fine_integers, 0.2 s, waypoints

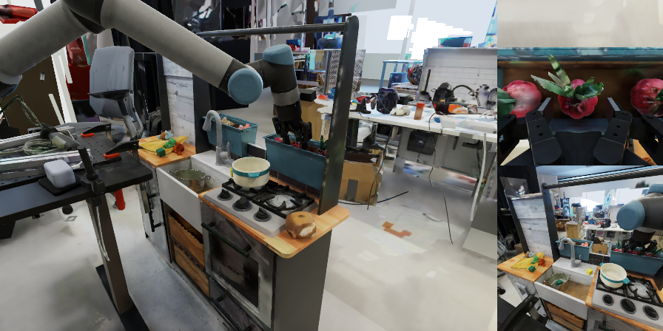R 804 -396 163, 33 0 -95, 3 -100 1, 60. Camera 154 -957 451, 58 71 -39, 77 -63 0
80429,-39639,16289,30966,518,5198,6016

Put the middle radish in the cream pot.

80977,-39454,15158,30949,532,5207,2029
